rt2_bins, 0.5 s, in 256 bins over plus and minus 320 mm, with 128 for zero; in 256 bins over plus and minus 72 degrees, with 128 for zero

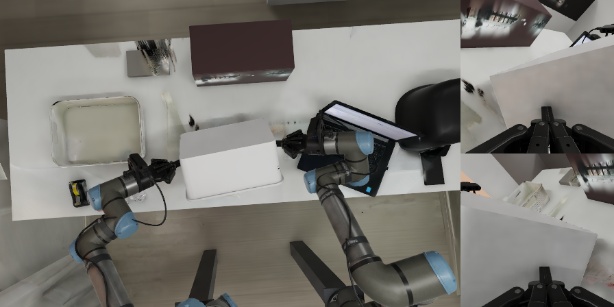R 681 -67 208, 12 88 -46, 69 -41 -59, 0. L 643 290 210, 30 -84 -46, -59 -54 60, 0. Camera 611 111 1552, 4 -1 -100, -9 -100 0

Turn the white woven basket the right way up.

0 128 128 129 130 160 111 254 128 128 129 119 159 143 255
